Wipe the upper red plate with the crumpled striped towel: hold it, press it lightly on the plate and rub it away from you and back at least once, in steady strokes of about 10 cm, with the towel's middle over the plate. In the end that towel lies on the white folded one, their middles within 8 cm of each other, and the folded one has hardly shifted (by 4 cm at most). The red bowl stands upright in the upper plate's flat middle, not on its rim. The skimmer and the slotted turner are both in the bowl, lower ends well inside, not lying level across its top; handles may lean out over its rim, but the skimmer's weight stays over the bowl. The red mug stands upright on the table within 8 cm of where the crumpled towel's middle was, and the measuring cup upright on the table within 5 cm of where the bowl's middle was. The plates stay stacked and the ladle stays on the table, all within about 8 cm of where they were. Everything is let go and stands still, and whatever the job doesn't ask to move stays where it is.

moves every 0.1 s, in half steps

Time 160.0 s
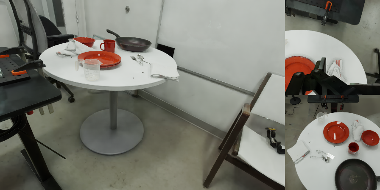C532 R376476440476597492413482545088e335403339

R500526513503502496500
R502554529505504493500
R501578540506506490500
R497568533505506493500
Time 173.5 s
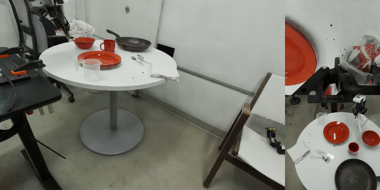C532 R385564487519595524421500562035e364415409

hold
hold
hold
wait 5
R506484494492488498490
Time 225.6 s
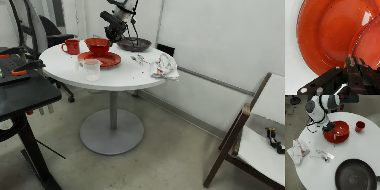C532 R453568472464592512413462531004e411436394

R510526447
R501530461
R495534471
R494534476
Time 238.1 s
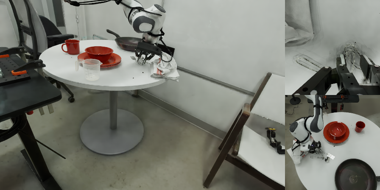C532 R503591484483594531402482500030e421488401

R507502496
R504502495
R503502496
R503502496
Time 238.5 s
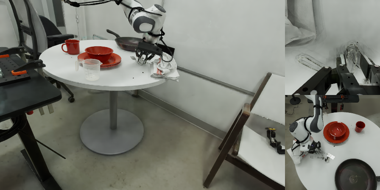C532 R503591484484594531402483500030e420489401

R500502496
R500502496
R500502496
R500502496
R500502496
R500502496
R500502496
R500504496
R498506496
R498506496
R498506496
R498506496
R498506496
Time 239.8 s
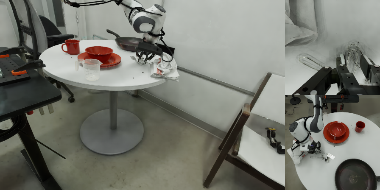C532 R504591484484594531401483500030e420489401

R497506495
R497506495
R497506495
R497506495
R497506495
R497506495
R497506495
R497506495
R497506495
R497506495498502501470
R497506495498502501470
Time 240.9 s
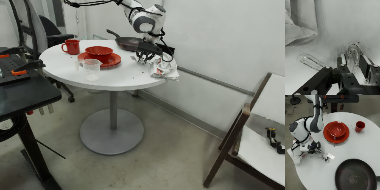C532 R504591484484594531401483500023e420489401

R495506496499502503472
R492504498499500503482
R492504498499500503485
R492504498499500503485
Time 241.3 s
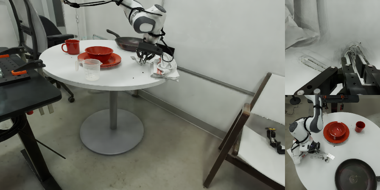C532 R504591484485594531401484501015e420489401

R492504498499500503485
R492504498
R492504498
R492504498
R492504498
R490490499
R490476499
R483442498
R476408497
R462368493
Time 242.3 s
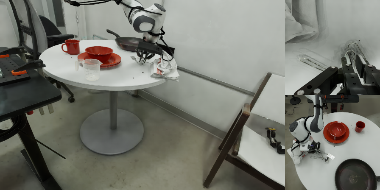C532 R504589485485594531401484500015e421486401

R451332485
R451352481498502505490
R451388477499502507490
R454430477499504507490
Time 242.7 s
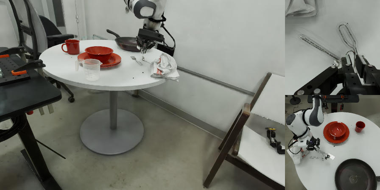C532 R503574485486594530401485499015e422471399

R458458482499504507490
R464468488501504506490
R469466494503504505490
R469464494503504505490
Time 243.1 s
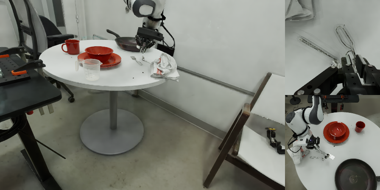C532 R503572483486594531401485501015e422466397

R466472496501500506490
R461488496499498507490
R460506497497496506490
R462520498497496506490
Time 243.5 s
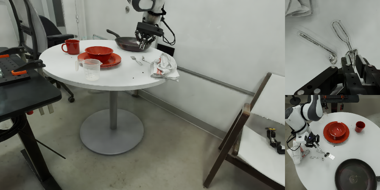C532 R500567483485594532401484501015e421461395

R472524499496498505490
R488518499
R501508502
R509502504
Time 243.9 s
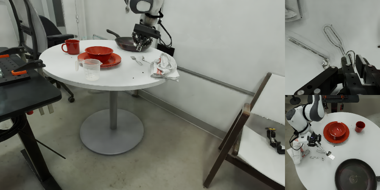C532 R497570482483594530402482501015e421460395

R511500503
R511500503
R508500502
R508500502
R508500502
R506502503
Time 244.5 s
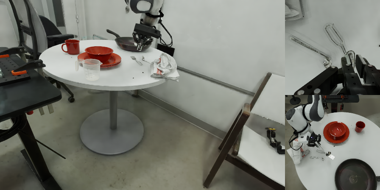C532 R498569483484594531402483501015e421460395

R504504503
R501506502
R500506500
R500506500
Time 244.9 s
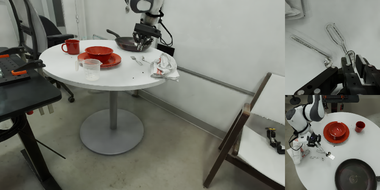C532 R498569483484594530401483501015e421461396

R500504500
hold
hold
hold
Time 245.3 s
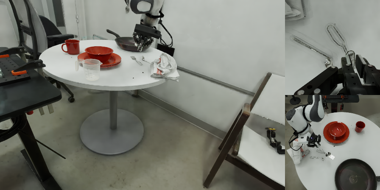C532 R498570483484594531401483502015e421461396

hold
hold
hold
hold
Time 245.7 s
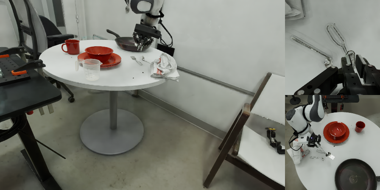C532 R498570483484594530402483501015e421461396

hold
R474492485494502501490
R448482471486504503490
R424474459479506502490
R407466446471508502490
R400458433469508501490
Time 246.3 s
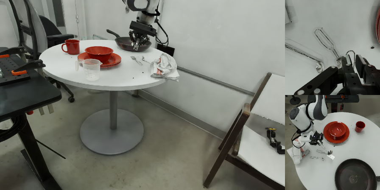C532 R490568482482595524402480506015e419455396

R397456424468508499490
R396456417468508499490
R394458414468508499490
R393460415468508499490
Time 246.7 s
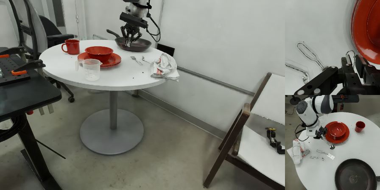C532 R478563476481597513403479512015e413443397

R392460413468508499490
R392460413468508499490
R393460415468508499490
R394460414468508499490
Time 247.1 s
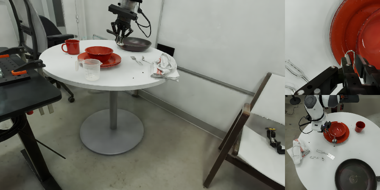C532 R465559469479598500404480519015e406433397

R394460414468508499490
R395460416470508498490
R395464416470508498490
R395468416470508498490
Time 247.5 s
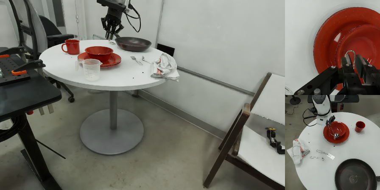C532 R454555463478597489405481525015e400426397

R395474416470508498490
R420508427474506498490
R445536441480504497490
R467556452487502498490
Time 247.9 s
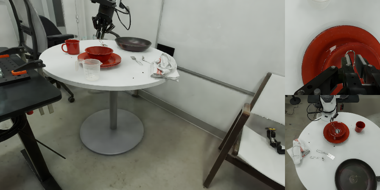C532 R442555456476594478406484531015e395422397

R482554462492502498490
R490554473
R494550481
R496544484
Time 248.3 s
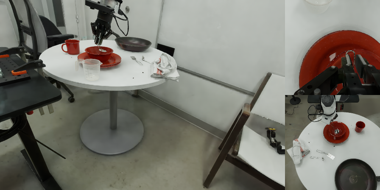C532 R440562454475594476407484533015e396424399

R495540487
R495530487
R496526488
R498524488
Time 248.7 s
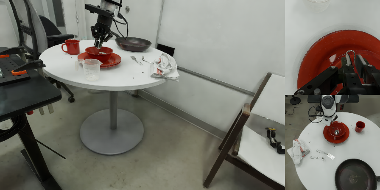C532 R440565454475594475407484533015e398426400

R498526488
R498526488
R498526488
R499520489
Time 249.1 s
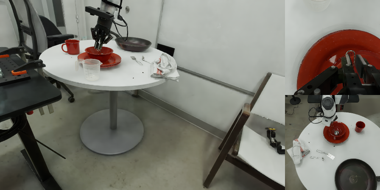C532 R440568453475594475407484533015e398427400

R499516489
R499512489500498496518
R500510491500498496518
R500508491500498496518e491496505
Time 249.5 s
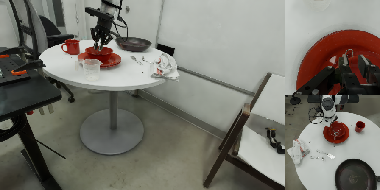C532 R440568453475594475407484533027e399427400

R500508491500498496509
R495508491
R493506492
R493504492
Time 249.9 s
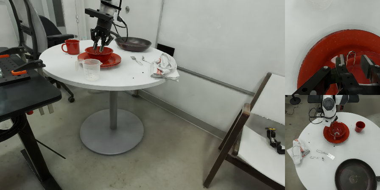C532 R440570453477594475406485532032e398427401

R496500493
R499496494
R498494496
R499492498
R499492498
R499492498
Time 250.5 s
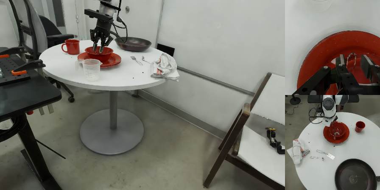C532 R440570452477594475406486532032e398427401

R499494498
R499496498
hold
hold
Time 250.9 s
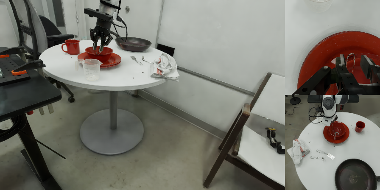C532 R440569452477594475406486532032e397426401

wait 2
R500456500
R500412500
R524406514504488500500
R545416528511476499500
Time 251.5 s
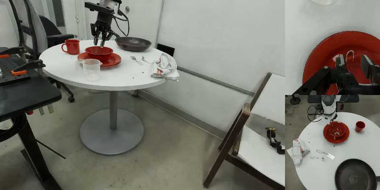C532 R443561453480595476405487529032e395423399

R538448527511478499500
R550484534512476501500
R564508538512474501500
R577520545513472502500
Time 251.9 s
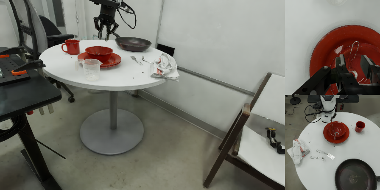C532 R449555456485597479402488515032e394422398

R589534554516472500500
R595546562518470499500
R593550563518472499500
R592554566518470499506
